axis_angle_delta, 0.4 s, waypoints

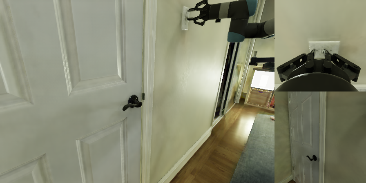R 773 -379 526, 100 10 0, 0 0 -100, 34. Camera 404 522 351, 62 -71 -32, -75 -66 0

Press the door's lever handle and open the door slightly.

position: -5.0 3.0 0.0; rotation: 0.12 0.99 0.02 4.4; gripper: 3.4
